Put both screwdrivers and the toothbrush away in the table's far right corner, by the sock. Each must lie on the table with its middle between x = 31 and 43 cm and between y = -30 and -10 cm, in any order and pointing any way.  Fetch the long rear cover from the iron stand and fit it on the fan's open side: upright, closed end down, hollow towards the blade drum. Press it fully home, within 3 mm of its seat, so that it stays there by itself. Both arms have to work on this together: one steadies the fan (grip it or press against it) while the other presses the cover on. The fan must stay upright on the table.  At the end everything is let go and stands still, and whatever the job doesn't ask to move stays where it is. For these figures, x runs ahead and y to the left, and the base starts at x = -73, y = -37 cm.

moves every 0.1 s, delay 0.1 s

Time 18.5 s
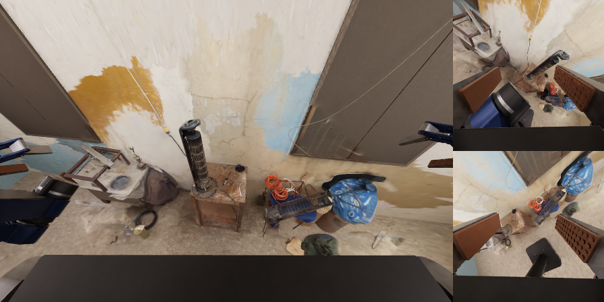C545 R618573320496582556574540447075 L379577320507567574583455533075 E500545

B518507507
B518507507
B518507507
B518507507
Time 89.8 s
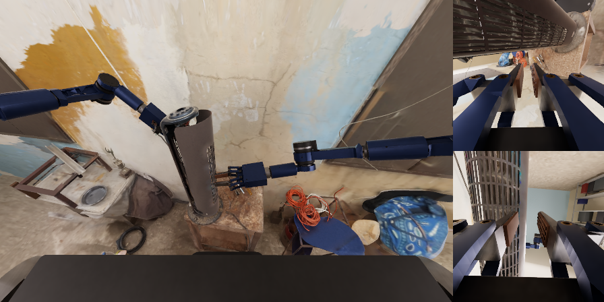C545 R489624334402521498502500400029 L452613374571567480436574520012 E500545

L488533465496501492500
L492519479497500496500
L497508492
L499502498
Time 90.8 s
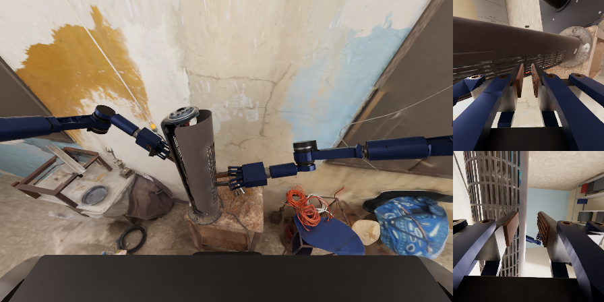C545 R489624334402521498502500400029 L450626360577559476444581517012 E500545

L508500494
L501500498
hold
hold
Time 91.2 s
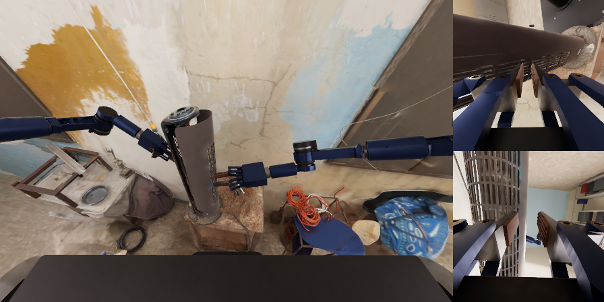C545 R489624334402521498502500400029 L452626359577559476444581517012 E500545

hold
R497500502
R494501504501499500500
R496501503
R496500502
R495500502
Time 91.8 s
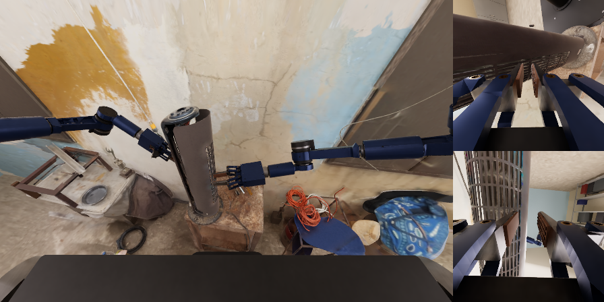C545 R488624335402521498502501400029 L452626359577559476444581517012 E500545

R496500501
R496500502
R496500502
R497500501
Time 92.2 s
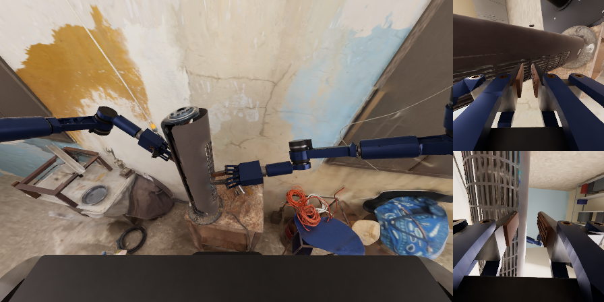C545 R486624336402521498502501400029 L452626359577559476444581517012 E500545

R497500501
R497500501
R497500501
R497500502
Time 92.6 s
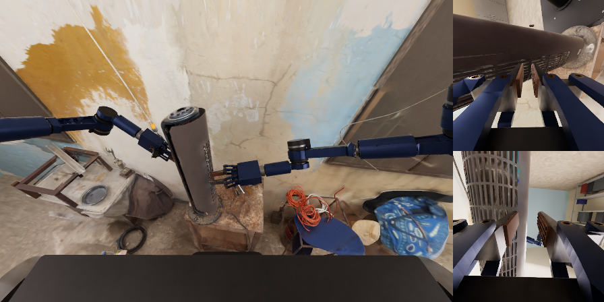C545 R484624336402520497503501400029 L452626359577559476444581517012 E500545

R498500502
R499500501
R498500501
R498500501
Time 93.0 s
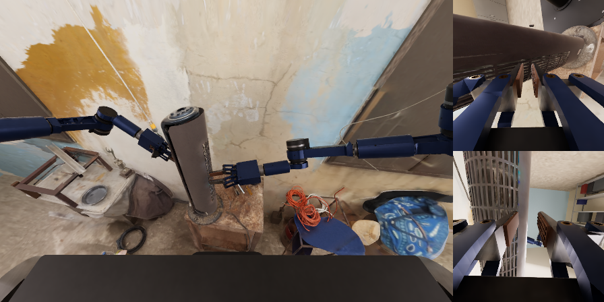C545 R484624337402520497503501400029 L452626359577559476444581517012 E500545

R498500501
R498500502
R499500502
R499500501
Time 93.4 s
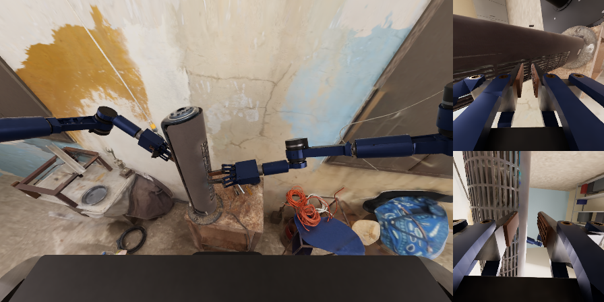C545 R483624337402520497503501400029 L452626359577559476444581517012 E500545

R498500501
R498500502
R498500502
R499500502
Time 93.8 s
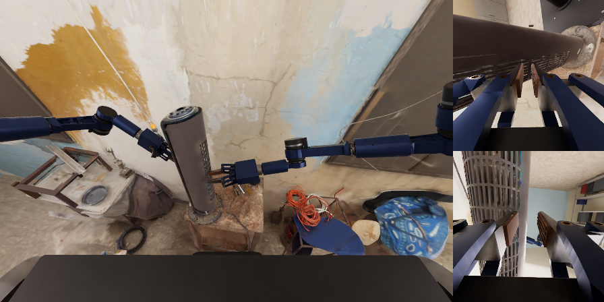C545 R482624337402520497503501400029 L451626359577559477443581517012 E500545

R499500501
R498500501
R499500502
hold
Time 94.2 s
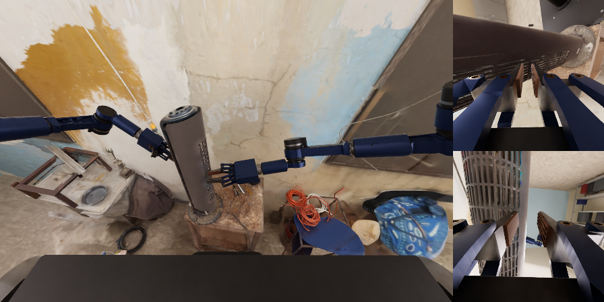C545 R482624338402520497503501400029 L451626360577559477443580518012 E500545

hold
L502500499
B500500495
L501500499 B500500495
R500500500 L501501498 B500500500
